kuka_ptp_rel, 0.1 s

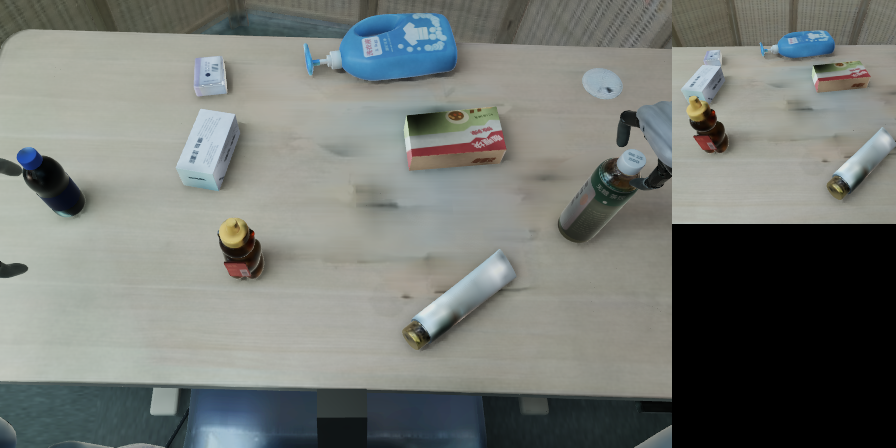R joints 30 -57 7 -96 -63 53 -26, 438 -372 202, 10 41 -91, 95 23 20, 47, tips -43 87 118, -60 128 133, -60 81 85, -71 68 75, -75 71 47. L joints -1 -57 -2 -106 89 89 7, 285 391 256, 43 -38 -82, 90 14 41, 99, tips -9 65 137, 0 155 137, 8 93 80, 28 73 79, 49 83 86. Camera 11 7 834, 45 2 -89, 4 -100 0

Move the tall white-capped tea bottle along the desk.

R: GRIP(0.0)
